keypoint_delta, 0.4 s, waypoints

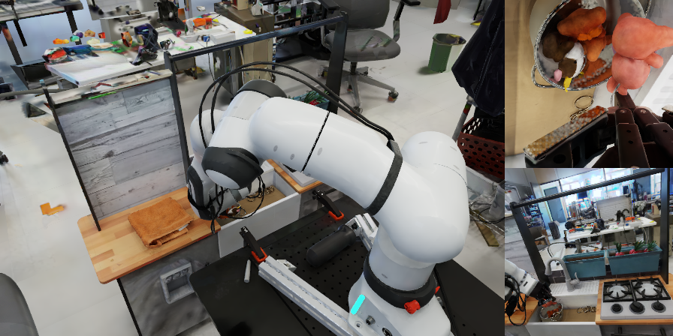R -93 944 996, 6 88 46, -72 -28 64, 1. Camera 1072, 0 64 77, 100 0 0

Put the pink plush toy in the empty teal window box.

R540412501492498505499500500
